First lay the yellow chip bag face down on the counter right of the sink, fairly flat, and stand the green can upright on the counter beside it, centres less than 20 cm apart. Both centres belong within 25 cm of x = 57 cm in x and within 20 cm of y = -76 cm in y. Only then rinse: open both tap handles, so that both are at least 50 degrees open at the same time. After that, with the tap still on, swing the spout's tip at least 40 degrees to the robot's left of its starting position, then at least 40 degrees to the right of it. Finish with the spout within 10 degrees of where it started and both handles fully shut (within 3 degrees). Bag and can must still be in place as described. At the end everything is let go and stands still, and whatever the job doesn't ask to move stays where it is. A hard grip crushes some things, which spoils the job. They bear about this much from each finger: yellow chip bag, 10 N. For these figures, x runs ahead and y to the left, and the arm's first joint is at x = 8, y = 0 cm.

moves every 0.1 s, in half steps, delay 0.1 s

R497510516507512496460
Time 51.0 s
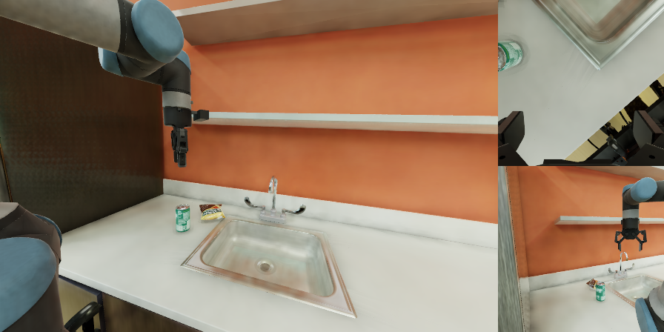C509 R449523370502600501552500415085

R493520532512522492460
R482544569527550481460
R477562596536570474460
R471578617546588468463
R472580621546590468470
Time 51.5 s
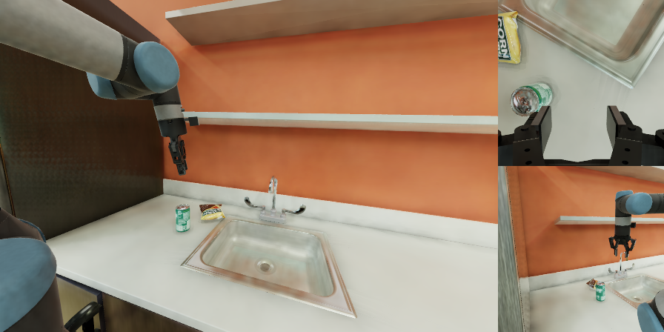C509 R447531384519597516521512403039

R470582621548590467482
R468582622548590467500
R469584617548590467500
R469584617548592466500
R471582617548592466500
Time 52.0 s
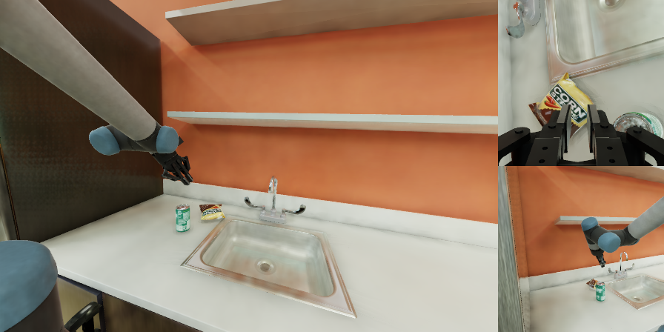C509 R441548412559578523462551423015

R471576612544586469500
R480552574531556479500
R481548569527552481500
R487532544517536486500
R482546567525552481500
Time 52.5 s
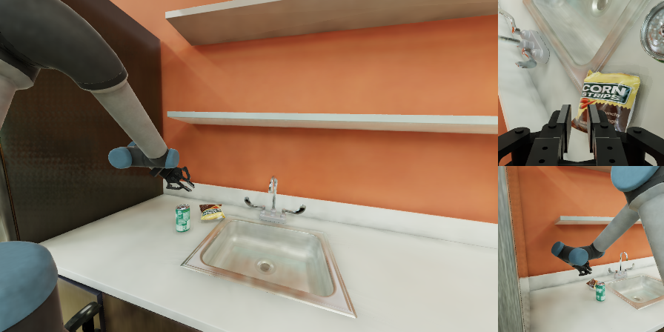C509 R436561433581559504445577469015

R486532542518534486500
R483542556524544482500
R484540554524544482500
R484540554522542484500
R488528535515528489500
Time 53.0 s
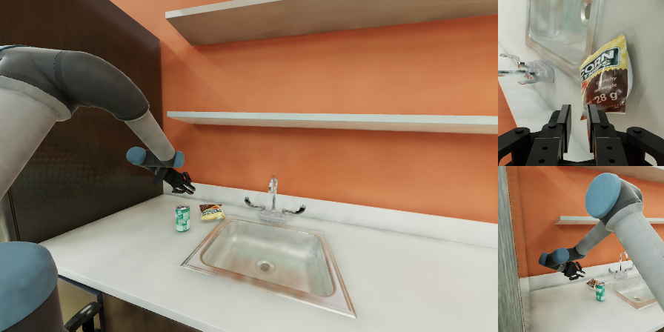C509 R433570446586549484451587503015

R494514513505512496500
R497510503
R499506496
R499504498
R499504496
R499504496
R499504498
hold
